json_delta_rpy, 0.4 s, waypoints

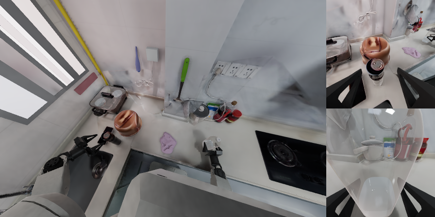R 410 -273 283, 98 20 -8, 20 -98 -1, 89. L 191 543 459, 84 -39 -37, -42 -91 0, 88. Base. Head 14 57. Camera 143 75 1102, 53 14 -84, 25 -97 0

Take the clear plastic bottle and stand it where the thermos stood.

{"right": {"position": {"x": 4.3, "y": 3.1, "z": 12.7}, "rotation": {"roll": 0.1, "pitch": 0.6, "yaw": -0.2}, "grip": 0.42}, "left": {"position": {"x": 30.0, "y": -66.2, "z": 22.2}, "rotation": {"roll": -0.3, "pitch": -0.8, "yaw": -12.3}, "grip": 0.99}, "head": {"pan": -0.1, "tilt": -0.1}}
